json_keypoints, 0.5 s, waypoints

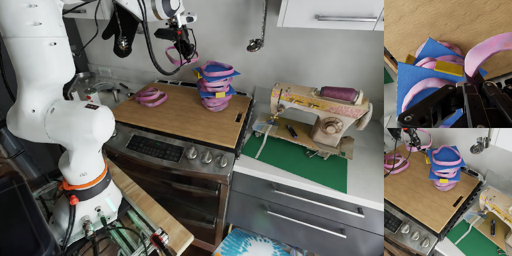R 638 180 341, 24 -7 -97, 11 99 -5, 7. Camera -78 -518 646, 59 56 -59, 68 -73 -2
{"arm": {"points": [608.7, 188.9, 457.5, 636.2, 166.6, 342.1, 639.2, 193.3, 340.8]}}

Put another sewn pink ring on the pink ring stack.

{"arm": {"points": [700.7, 106.2, 461.5, 711.4, 68.2, 347.8, 718.0, 86.7, 344.0]}}
